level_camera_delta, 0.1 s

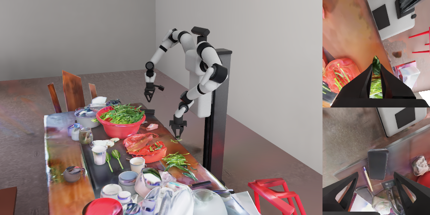R -86 741 2221, 0 100 1, -10 1 -99, 89. L 99 792 1668, -1 100 0, 100 1 -6, 19. Camera 860, 0 34 94, 100 0 0

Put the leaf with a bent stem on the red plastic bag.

R500500500500500500501 L497499498499499500481
